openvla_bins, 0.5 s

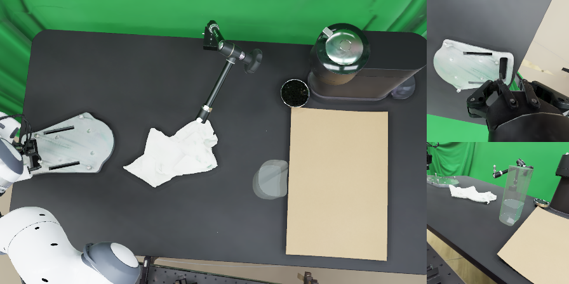R -559 32 1360, 3 12 99, -98 22 0, 36. Camera 1426, -1 -16 -99

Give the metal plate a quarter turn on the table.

128 128 128 128 128 128 111
